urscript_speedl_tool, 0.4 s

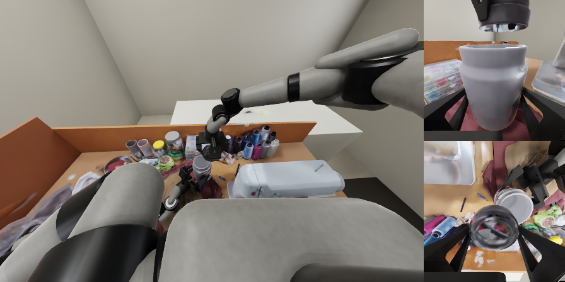R -1 417 339, -2 100 -4, -99 -2 -11, 82. L -51 531 307, 70 1 71, 71 0 -70, 86. Base. Camera 653, 0 72 70, 100 0 0

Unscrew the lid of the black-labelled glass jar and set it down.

speedl(in_tool([-0.051, -0.128, 0.001, -0.01, -0.04, 0.08]), a=5) # right
rq_move(136) # right
speedl(in_tool([0.000, 0.000, 0.000, 0.00, 0.00, 0.00]), a=5) # left
rq_move(126) # left
set_base([0.000, 0.000, 0.000])
